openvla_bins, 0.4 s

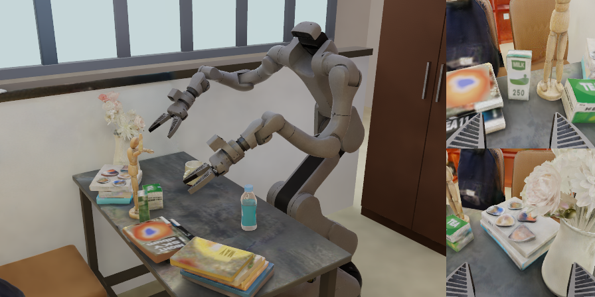R -290 -72 2130, -54 75 -38, -75 -23 62, 119. L -127 138 1743, -79 61 -4, -29 -32 90, 82. Camera 868, 0 -94 -34

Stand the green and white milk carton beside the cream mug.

127 128 128 128 128 128 255 84 137 116 130 135 127 175
